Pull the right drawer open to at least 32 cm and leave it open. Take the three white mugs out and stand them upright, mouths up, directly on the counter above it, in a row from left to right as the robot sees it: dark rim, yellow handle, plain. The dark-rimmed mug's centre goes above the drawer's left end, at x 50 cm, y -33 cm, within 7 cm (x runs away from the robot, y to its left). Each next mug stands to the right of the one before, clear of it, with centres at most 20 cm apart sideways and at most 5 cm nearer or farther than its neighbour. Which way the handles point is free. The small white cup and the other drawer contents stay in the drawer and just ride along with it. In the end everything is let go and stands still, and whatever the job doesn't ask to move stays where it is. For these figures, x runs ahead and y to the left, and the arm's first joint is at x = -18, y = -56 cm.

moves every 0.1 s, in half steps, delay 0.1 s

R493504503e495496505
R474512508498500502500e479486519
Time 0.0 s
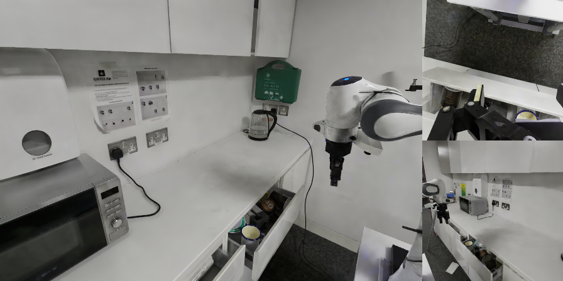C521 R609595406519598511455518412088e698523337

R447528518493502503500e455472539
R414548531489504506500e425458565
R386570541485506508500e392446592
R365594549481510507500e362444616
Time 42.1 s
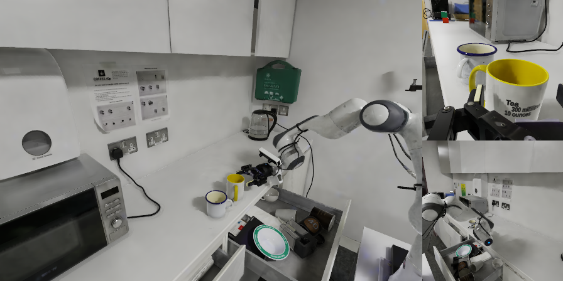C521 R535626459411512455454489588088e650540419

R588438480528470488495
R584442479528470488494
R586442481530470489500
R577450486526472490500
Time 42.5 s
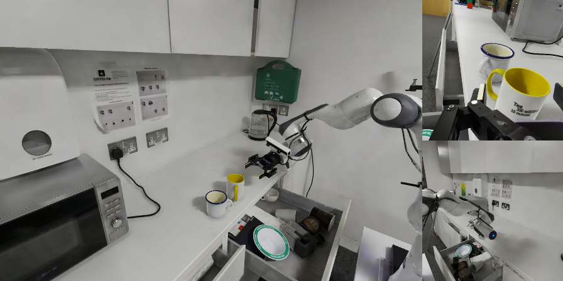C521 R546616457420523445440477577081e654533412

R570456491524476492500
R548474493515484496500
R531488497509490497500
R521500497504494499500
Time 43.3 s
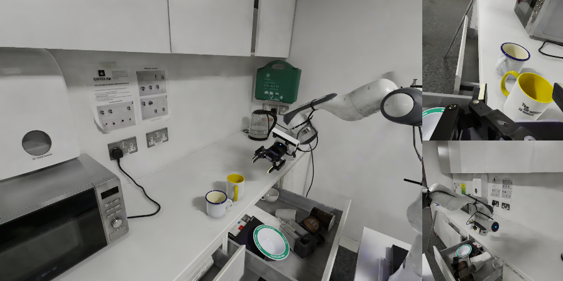C521 R554611456427532440432472568080e656529407

R508502501
R504502501
hold
hold
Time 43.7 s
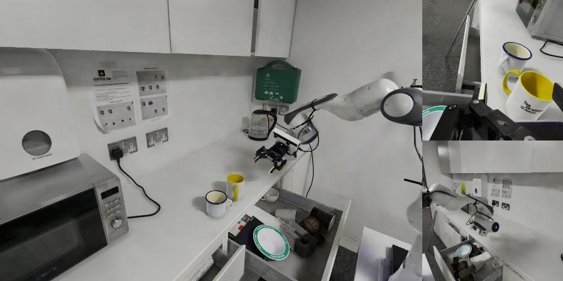C521 R555611456427532440432472567080e656529408

hold
R500506500e500502502
R504520501508498501500e498502502
R512542504516496501500e495502503
R523568508529492498500e493502503
R530594513539488498500e491504503
R538616514549484498500e488504502
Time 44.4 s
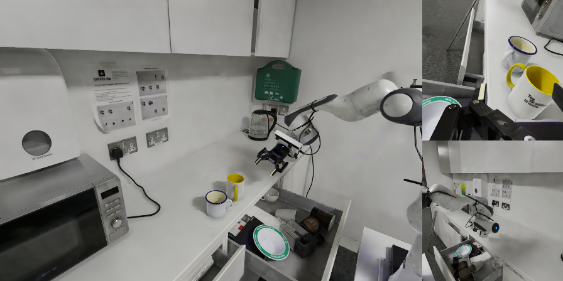C521 R559618456430538440429464560080e656529408

R548628516559478497500e484504499
R558638517565472496500e482502497
R568640519569464497500e481502495
R577638522573456497500e481502495
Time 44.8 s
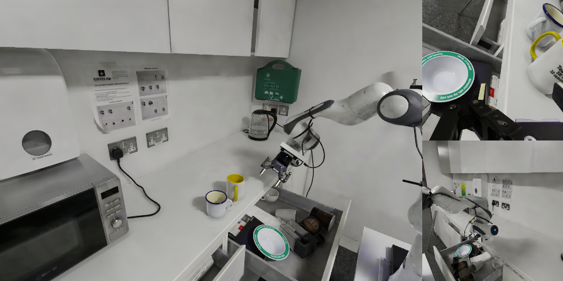C521 R568637459438556445422450537080e654530409

R585632526575448498500e481502495
R591626529576442496500e481502495
R593616529574436495500e481500493
R590604531570430495500e479500493
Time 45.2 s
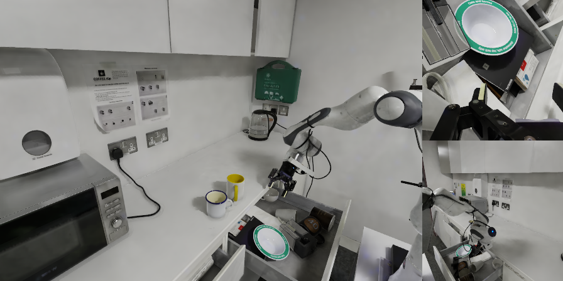C521 R583657463453576454417445494080e652531409

R586592530565428496500e479502493
R580580531559426495500e479502493
R574568530554428494500e481502493
R564556528547432495500e483502493
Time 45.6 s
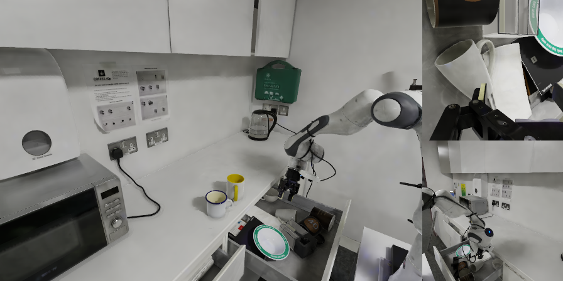C521 R597670467470589465426455449080e650531408

R554546527541438496500e485500494
R543536525535446495500e487500494
R531526521529458496500e489500494
R518518515521470497500e489500494
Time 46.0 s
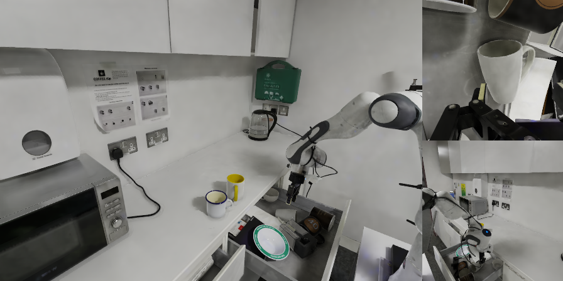C521 R606676471481594473444467424080e649531408

R506510511514482498500e491500494
R499506508510490500500
R497504508508496499500
R497504508508498499500
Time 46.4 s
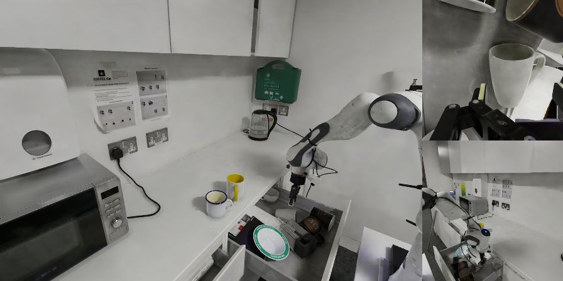C521 R607677471483595475449470419080e648531408

R497504506506498499500
R495502503
hold
hold
